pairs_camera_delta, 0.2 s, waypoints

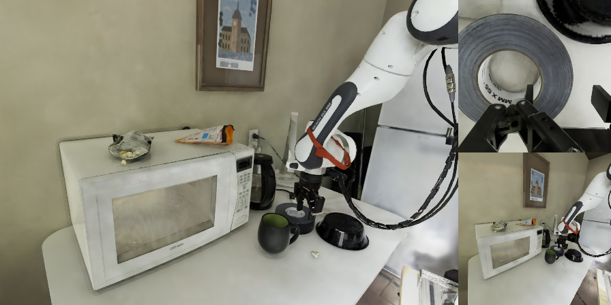R 278 224 878, -5 95 29, 32 29 -90, 65. Camera 534, 5 -96 -29

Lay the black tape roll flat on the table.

position x=+1 y=+25 z=+11 rotation rx=-0.1 ry=+0.0 rz=-0.2 grip=+1
